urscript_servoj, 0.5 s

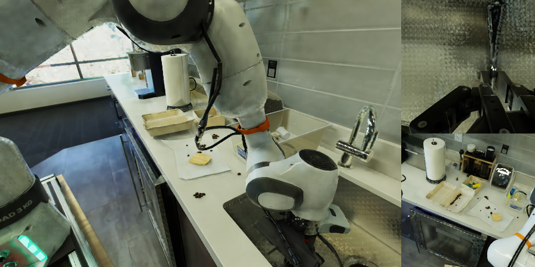R joints -26 63 -10 -100 28 161 -48, 463 -373 19, 0 0 -100, 18 98 0, 17. Camera 82 -448 593, 61 65 -46, 71 -70 -6
servoj([-0.4595, 1.0966, -0.1796, -1.7428, 0.4929, 2.8084, -0.8336])
rq_move(204)

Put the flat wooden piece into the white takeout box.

servoj([-0.4530, 1.0830, -0.1880, -1.7462, 0.4864, 2.7878, -0.8164])
rq_move(167)
